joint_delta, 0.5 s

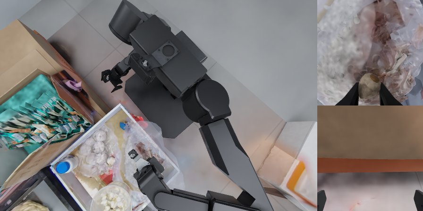R joints 34 8 -3 -110 0 -3 21, 360 -268 -191, 83 -9 -56, -1 -99 16, 99. L joints 112 -66 -115 119 85 -38 -69, 423 253 111, 5 -14 -99, -100 -1 -5, 24. Torso joints 200. Base. Camera 288 167 801, -10 -11 -99, -76 65 0

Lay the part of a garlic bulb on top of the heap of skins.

L482498504502487503502495 B500500500
